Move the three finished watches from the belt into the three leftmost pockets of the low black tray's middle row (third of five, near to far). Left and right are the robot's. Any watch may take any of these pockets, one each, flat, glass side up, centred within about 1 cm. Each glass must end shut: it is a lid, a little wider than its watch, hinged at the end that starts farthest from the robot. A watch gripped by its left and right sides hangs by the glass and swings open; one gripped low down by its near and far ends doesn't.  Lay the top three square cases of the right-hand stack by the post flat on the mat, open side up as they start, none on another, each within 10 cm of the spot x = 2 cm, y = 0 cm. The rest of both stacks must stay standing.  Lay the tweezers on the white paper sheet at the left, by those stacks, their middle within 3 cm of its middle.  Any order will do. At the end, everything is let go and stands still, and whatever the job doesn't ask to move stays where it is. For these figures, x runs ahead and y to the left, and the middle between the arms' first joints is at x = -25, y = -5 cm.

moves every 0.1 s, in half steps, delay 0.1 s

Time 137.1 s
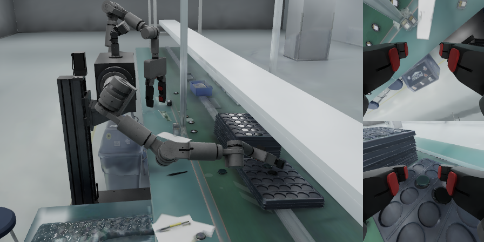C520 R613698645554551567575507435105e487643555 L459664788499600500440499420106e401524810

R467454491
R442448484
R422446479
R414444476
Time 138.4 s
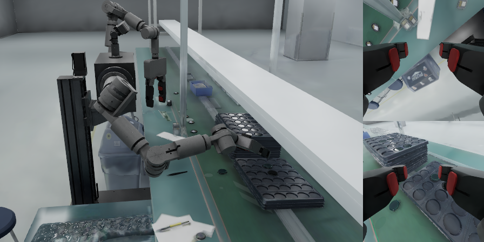C520 R590683642549553569579507439106e476641537 L459664788499600500440499420106e401524810

R383514500497464504500e480504485
R365500500502460502500e478504483
R357482499506456501500e478504483
R357468497509454495500e480502485
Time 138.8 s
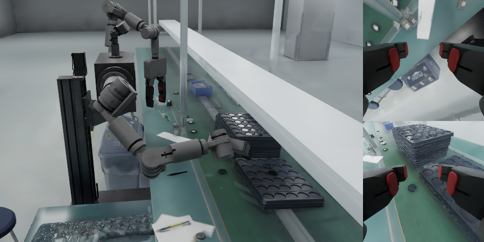C520 R565685641527554579593508463106e472642534 L459664788499600500440499420106e401524810

R367456496511458491500e480502485
R386454494511464491500e482502487
R412460492511472493500e487500490
R448474493507484495500e491500495
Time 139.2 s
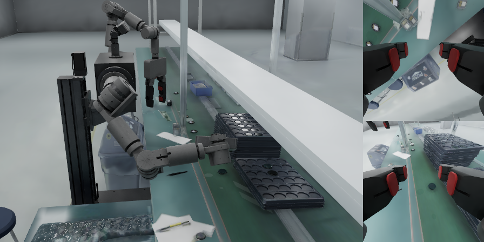C520 R538676640505547588600503492106e469642531 L459664788499600500440499420106e401524810

R480490497e494502497
R498498500
hold
hold
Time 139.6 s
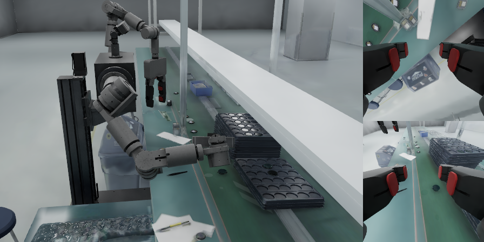C520 R534674639502545589600502497106e468642531 L459664788499600500440499420106e401524810

hold
R501510504502500502500e504500503
R508534517505496505500e515498510
R521566525505494505500e532494520
R540590520e539492528
R552604505500502498500e536490529
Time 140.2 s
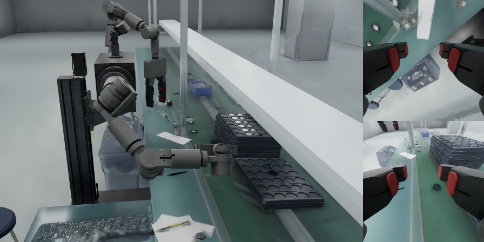C520 R537685642498543590600505499106e472641533 L459664788499600500440499420106e401524810

R552598491497506495500e529492524
R538566485494506497500e518496517
R517524492e509498507
hold
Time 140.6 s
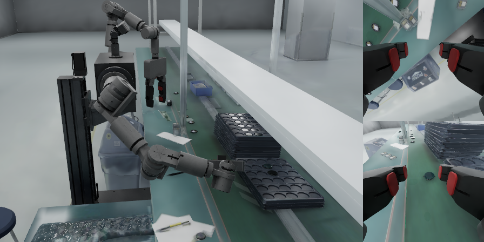C520 R547702640503545589600503496106e477640538 L459664788499600500440499420106e401524810

hold
hold
hold
R504516517e506506515
R510546546e517518541
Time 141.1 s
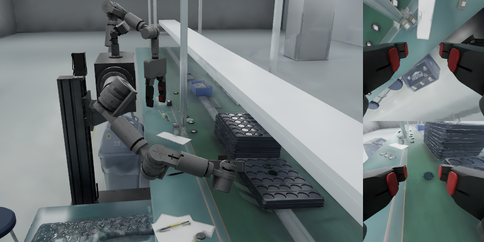C520 R547703641503545589600503496106e478640539 L459664788499600500440499420106e401524810

R509552554e518520547
R504526529e511510526
R501504508
hold
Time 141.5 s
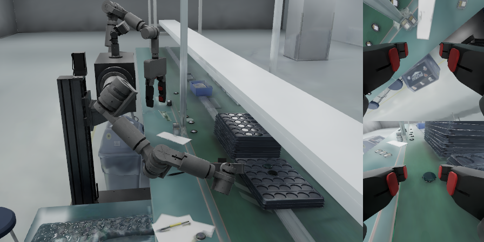C520 R548710649502545589600503497106e481643545 L459664788499600500440499420106e401524810

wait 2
R499504504
R501508510
R505508511
R502510512
R501508510
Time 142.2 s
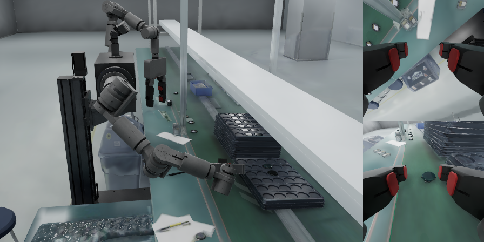C520 R549711650502545589600503496106e481644546 L459664788499600500440499420106e401524810

R501506508
R494502503
R482500500
R478502497
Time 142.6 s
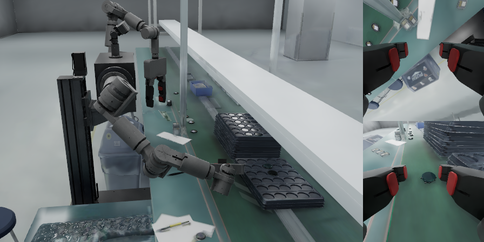C520 R548712652502545589600502496106e480644547 L459664788499600500440499420106e401524810

R480502495
R480502495
R478502495
R478500497
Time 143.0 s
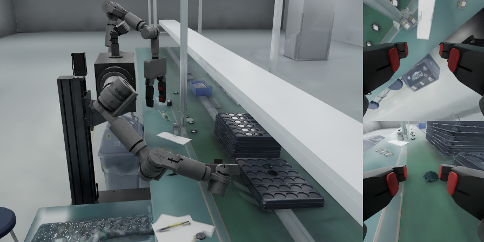C520 R543712652502545589600502496106e476645542 L459664788499600500440499420106e401524810

R478502495
R480502495
R480502497
R480500497
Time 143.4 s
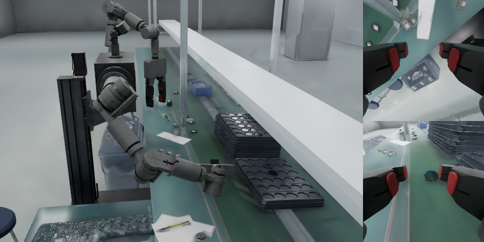C520 R539712651502545589600503496106e472646539 L459664788499600500440499420106e401524810

R478500495
R490488497
R504474501
R514468484500516500500
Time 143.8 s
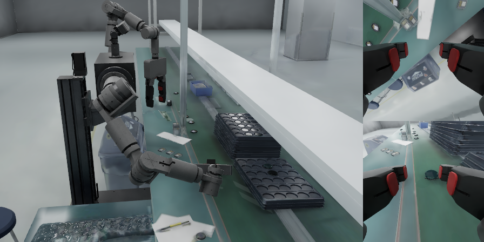C520 R535711650502545589600503497106e467646535 L459664788499600500440499420106e401524810

R519468464500532498500
R520474456498536498500
R522476457498538500500
R512486473500522500500
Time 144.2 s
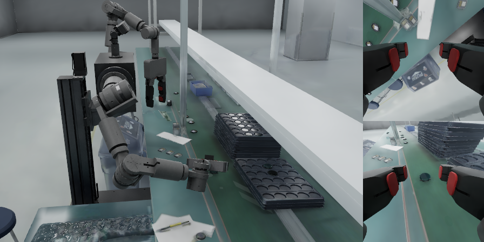C520 R540703644522545587597502475106e454643524 L459664788499600500440499420106e401524810

R501500490
hold
hold
hold
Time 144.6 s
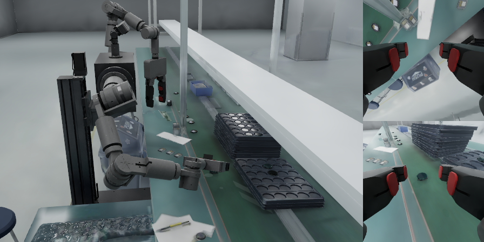C520 R541702642527545585595502469106e449642521 L459664788499600500440499420106e401524810

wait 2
R502506502500498500500e509504505
R505520511500492502500e526514520
R507532521500486500500e546522535
R504534529500484500500e553522542
R500526528500484500500e549518539
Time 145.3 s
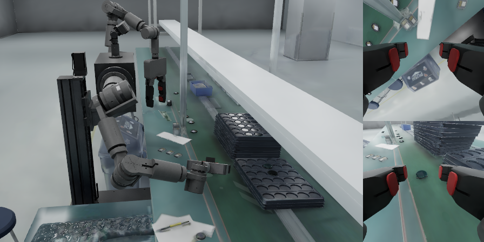C520 R542708644521545587597502475106e455644525 L459664788499600500440499420106e401524810

R499512522500488498500e536510529
R501502510e514504512
hold
hold
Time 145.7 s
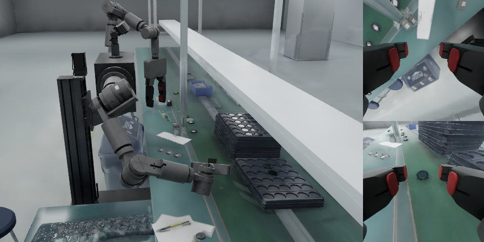C520 R542710648516545588598502482106e461646531 L459664788499600500440499420106e401524810

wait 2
R500502502
R499504504
R499502504
hold
R500502502
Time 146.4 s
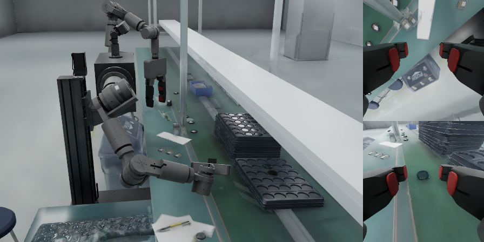C520 R542710648516545588598502482106e461647531 L459664788499600500440499420106e401524810

R499504504
R497504504
hold
R499502504500498500500
R499504504
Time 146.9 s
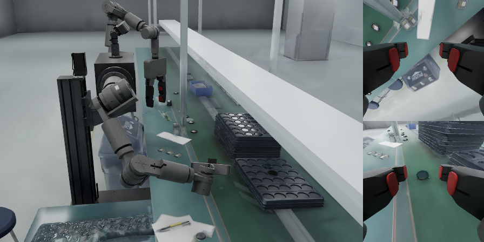C520 R542711649516545588598502482106e461647531 L459664788499600500440499420106e401524810

R499504504
hold
R500502502
R499502504
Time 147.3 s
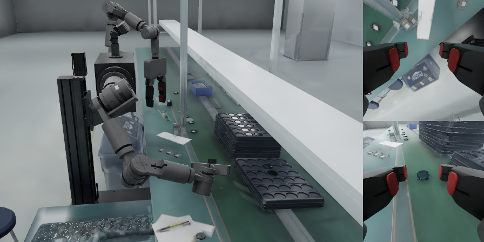C520 R542711649515545588598502482106e461647532 L459664788499600500440499420106e401524810

R499504504
hold
R499502504
R499502504
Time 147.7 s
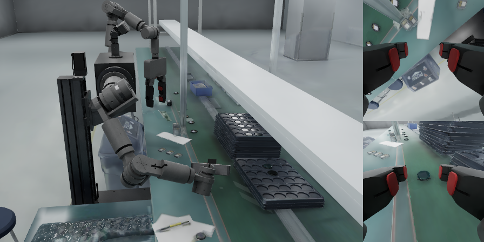C520 R541712650515545588598502483106e462647532 L459664788499600500440499420106e401524810

R499504504
R502504502
R501502504
R499502504
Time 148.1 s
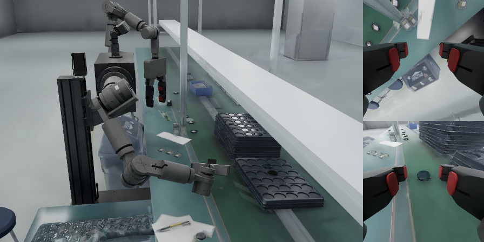C520 R542712651515545588598502483106e462648533 L459664788499600500440499420106e401524810

R500500500
R500500500
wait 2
R500502500500500500460
R500502500500500500460
